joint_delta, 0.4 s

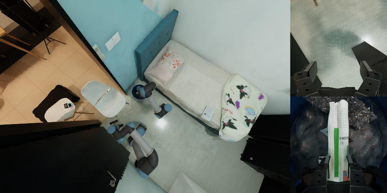R joints -196 -35 113 -168 -90 123, 535 -148 240, 0 0 -100, -82 58 0, 22. L joints -191 -126 122 -85 -90 19, 233 403 757, 0 0 -100, -29 -96 0, 66. Camera 113 84 1964, 17 -15 -97, -65 -76 1

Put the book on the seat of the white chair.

R500505498496500500525 L500500500500500500499
